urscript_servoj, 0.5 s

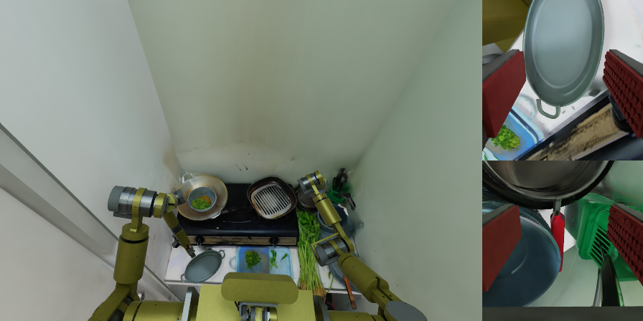R joints -40 103 -111 52 -17 -95 137, 681 -404 190, 28 -33 -90, 84 -36 40, 59. L joints -47 100 100 -106 146 51 -106, 331 310 174, -21 -21 -95, 69 65 -30, 54. Camera -69 28 1361, 65 4 -76, 5 -100 0
servoj([-0.6987, 1.8062, -1.9308, 0.9107, -0.2974, -1.6584, 2.3849]) # right
rq_move(75) # right
servoj([-0.8194, 1.7438, 1.7377, -1.8424, 2.5494, 0.8946, -1.8441]) # left
rq_move(90) # left

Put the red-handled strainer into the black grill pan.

servoj([-0.6844, 1.8118, -1.9003, 0.8387, -0.3370, -1.6424, 2.4205]) # right
rq_move(71) # right
servoj([-0.8110, 1.7407, 1.7385, -1.8430, 2.5488, 0.8891, -1.8384]) # left
rq_move(85) # left
